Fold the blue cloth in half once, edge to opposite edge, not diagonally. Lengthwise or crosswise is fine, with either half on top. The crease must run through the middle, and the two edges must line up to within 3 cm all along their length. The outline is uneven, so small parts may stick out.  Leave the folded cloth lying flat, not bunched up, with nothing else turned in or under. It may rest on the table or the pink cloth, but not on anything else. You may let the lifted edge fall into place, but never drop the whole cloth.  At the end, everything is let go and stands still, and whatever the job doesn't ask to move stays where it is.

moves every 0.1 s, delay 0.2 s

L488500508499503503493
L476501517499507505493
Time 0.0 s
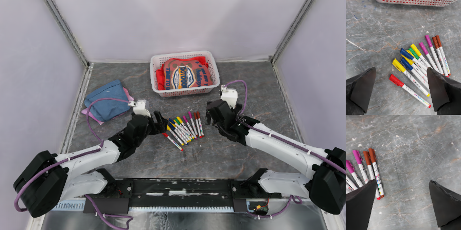C560 R546682352506562578600500492081 L480687351532543585591462485081

L465501524498510508495
L463498526499513509492
L470495524500517509492
L475490526501520509494
L475488528501520508492
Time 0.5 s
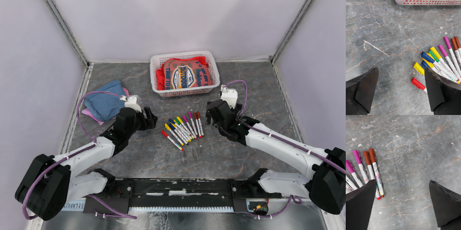C560 R546682352506562578600500492081 L467691357530550581593468485070

L474488528501520509493
L473489527501520509495
L472491527501520509492
L470492527501520509492
L469492526501520509494
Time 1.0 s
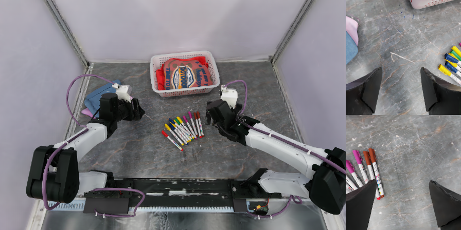C560 R546682352506562578600500492081 L453691367537556574593476472060

L468492526501519509493
L468492525501519509493
L468493525500519509494
L466494524500518508492
L466495523500518508492
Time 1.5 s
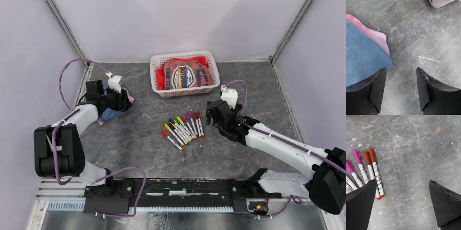C560 R546682352506562578600500492081 L439691378542562566589486457047

L466495522499518508495
L466495522499518508492
L465495522498517508493
L465496519498517507494
L465499518497517507493
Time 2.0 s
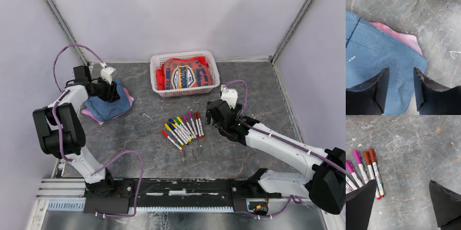C560 R546682352506562578600500492081 L423691389544569558582495443036

L466502517497517507493
L468503515497516506495
L469507514496516506500
L470508511496515506500
L473509509496513505500
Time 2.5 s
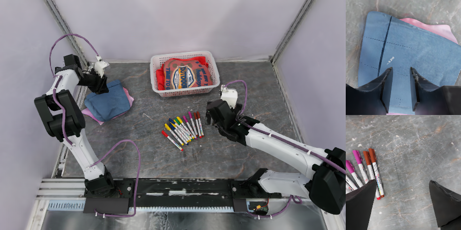C560 R546682352506562578600500492081 L408693399544575549572503430027

L482507500496509503500
L485505498496508503500
L486503498497506503500
L485502503498506503500
L485504502498505503500
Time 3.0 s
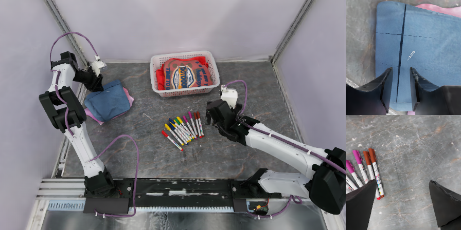C560 R546682352506562578600500492081 L400697404545579541562505422027

L486504499498504502500
L488503498498503502500
L489501498498503501500
L488500500498503501500
L488501500498502501500
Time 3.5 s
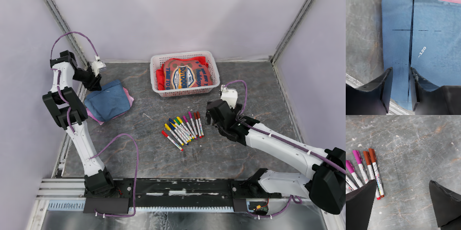C560 R546682352506562578600500492081 L396700406544581538557507418027

L491501496497501501500
L494500493
L496497493
L496496495
L496496496
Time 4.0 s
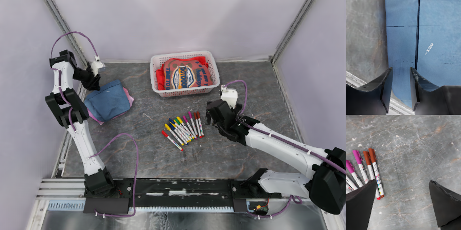C560 R546682352506562578600500492081 L394701407544583536555507417027

L496496496
L496496497
L497498498
L498500499
L501502499
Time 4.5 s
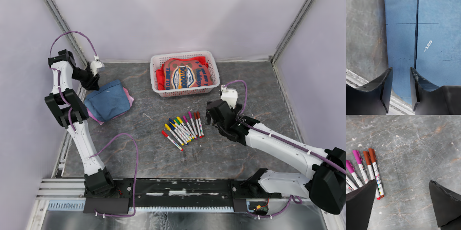C560 R546682352506562578600500492081 L393700407543583536555507417027

L502502500
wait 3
L500502503502501500500
L499504505503501501500
L498505506504501501500
L497506507504500502500
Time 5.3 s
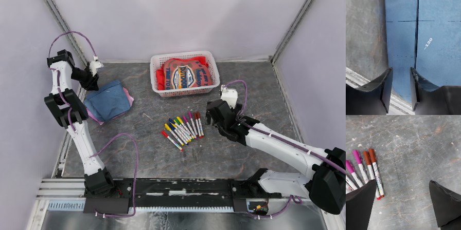C560 R546682352506562578600500492081 L392700406543583535555506417027

L496505508506500503500
L496501509506500503500
L495498510507500503500
L493491512509500504500
L494492511508500504500
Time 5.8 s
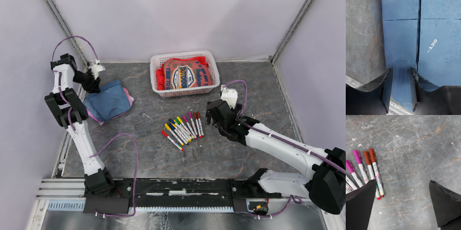C560 R546682352506562578600500492081 L392706407544583535555506417027

L495493508506500503500
L500500500500500500500
L500500500
hold
hold
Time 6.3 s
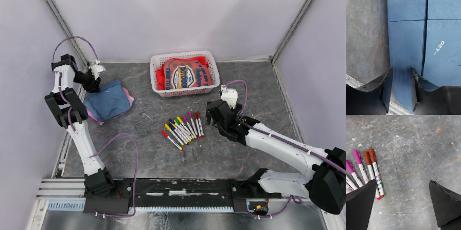C560 R546682352506562578600500492081 L391707408543582538555509417027

L500497500503500502500
L500494500505500503500
L500494500505500503500
L500500500500500500500
L500500500500500500500
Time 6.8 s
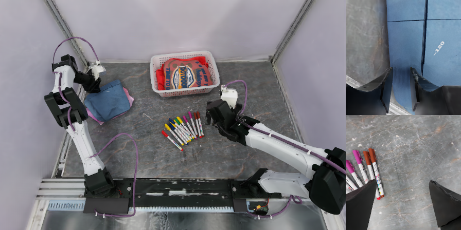C560 R546682352506562578600500492081 L392708408542582539555511417027

hold
hold
hold
L501502499500500500489
L501503500500500500489
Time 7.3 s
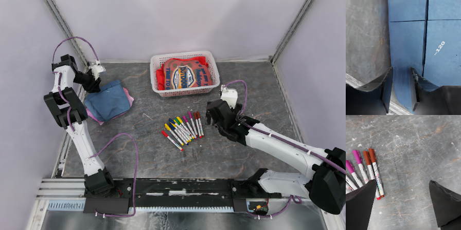C560 R546682352506562578600500492081 L391707409542582539555511417027

L502505500500500500476
L501505501500500500483
L501504501500500500491
L501502502
L501502502
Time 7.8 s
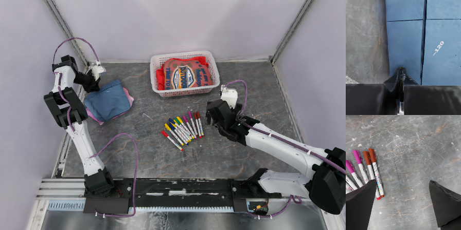C560 R546682352506562578600500492081 L392708408542582538555511417000

L501503503
L500500500
hold
hold
hold
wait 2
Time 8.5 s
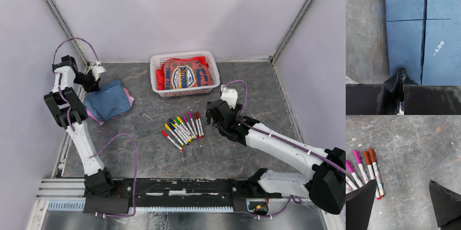C560 R546682352506562578600500492081 L392708408542582538555511417000

hold
L500498500
L500498500
L500497500
L500497500
L500497500
L500497500
L500497500
L500497500
L500497500
L500497500
L500498500
L500498500
L500498500
L500498500
L500498500
L500498500
L500498500
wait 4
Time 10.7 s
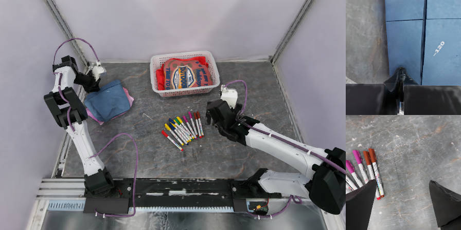C560 R546682352506562578600500492081 L392709408542582539555511417000

hold
hold
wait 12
L500491501500500500514
L499483501500500500508
L498475504502500501525
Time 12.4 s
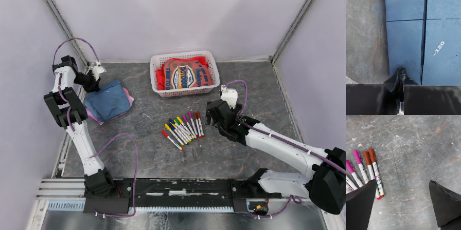C560 R546682352506562578600500492081 L392709408542582539555511417000

L497471506503500502516
L497479506503500502514
L497485505503500502500
L498491504
L498493504
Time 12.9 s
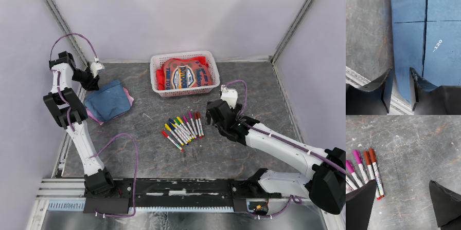C560 R546682352506562578600500492081 L391703408542582539555512417025

L498493504
L498493504
L498493504
L498494504
L498495504
L499496503
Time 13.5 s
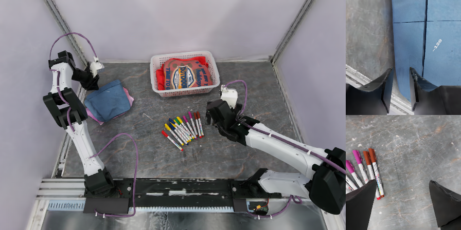C560 R546682352506562578600500492081 L391702409541582540555513417025

L499498502
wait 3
L500504500
L500507501
L499509501
L499512501
L499515501
L499517500
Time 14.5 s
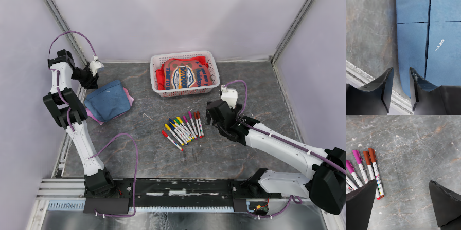C560 R546682352506562578600500492081 L391700410540582541554515417025

L500520499
L500522498
L500522498
L500523499
L499523499
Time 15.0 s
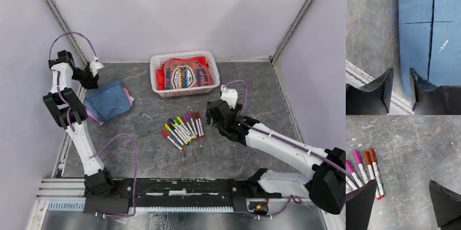C560 R546682352506562578600500492081 L390702410540581542554516418025

L499524499
L500527498497500499500
L500529497497500499500
L500531496496500498500
L500533496496500498500
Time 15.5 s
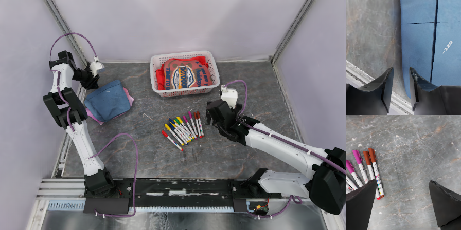C560 R546682352506562578600500492081 L390703412539581544554518418025

L500533497496500498500
L500534497496500498500
L500538496495500498500
L500541495495500498500
L501543494494500498500
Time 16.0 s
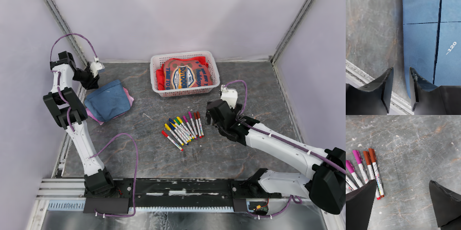C560 R546682352506562578600500492081 L389703412539581545554519418025

L501545494494500497500
L500545494494500497500
L501546494494500497500
L501545493493500497500
L502543492493500497500
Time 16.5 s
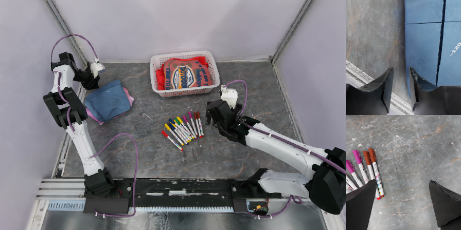C560 R546682352506562578600500492081 L389705413538580546554520418025

L502540492494500497500
L501537493494500497500
L502537492494500497500
L501535492494500497500
L501533493495500498500
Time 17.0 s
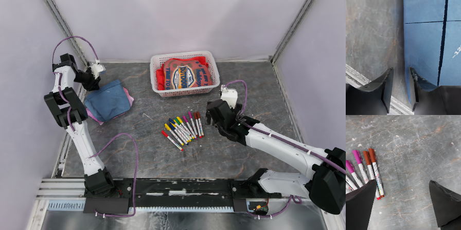C560 R546682352506562578600500492081 L389708413539581545554520418025

L500500500500500500500
L500500500
L500498499
L500498499
L502498497500500500490
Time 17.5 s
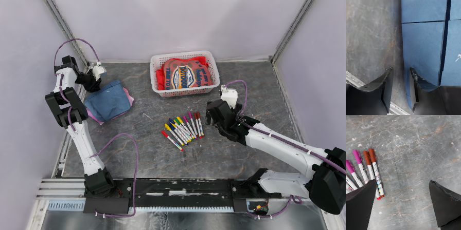C560 R546682352506562578600500492081 L389711413539581544554519418025

L504499494500500500490
L504499494500500500492
L502498496500500501484
L502499497499500500484
L501498498499500500491
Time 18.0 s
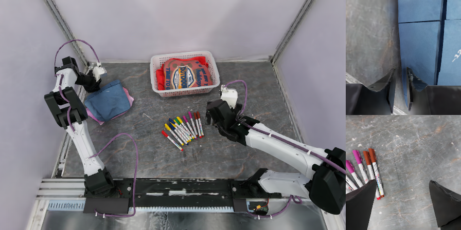C560 R546682352506562578600500492081 L390712412539580545554519418013

L501497498499500500491
L502498498499500500491
L502498498
L500500500
hold
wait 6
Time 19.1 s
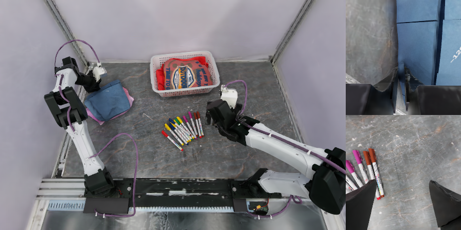C560 R546682352506562578600500492081 L390712412539580544554519418010

hold
hold
L501488499
L501476498
L503461495502499502491
L505450493504499504491
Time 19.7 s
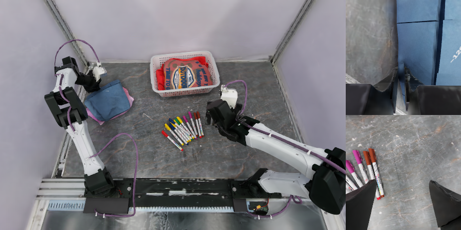C560 R546682352506562578600500492081 L390711412540581544554518418010

L509438489508500505491
L512422486511500506491
L511429491512500505491
L514432488513500505491
L518439482513500505491
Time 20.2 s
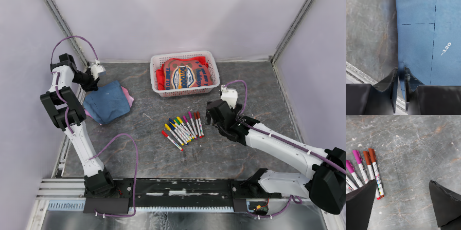C560 R546682352506562578600500492081 L391701407536582543554519418010

L522447474513500505491
L523444475517499507491
L518446484519499507491
L518455484519499507491
L519464483518499506491
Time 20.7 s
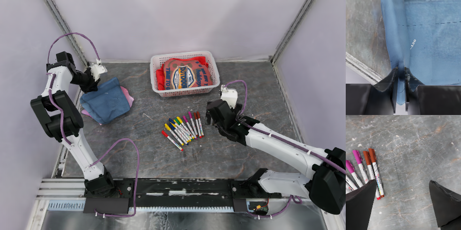C560 R546682352506562578600500492081 L399689395533582546552525418010

L519474482515499505491
L521479480516499505491
L519480481518499506491
L518484482517499505491
L517489483518499506491
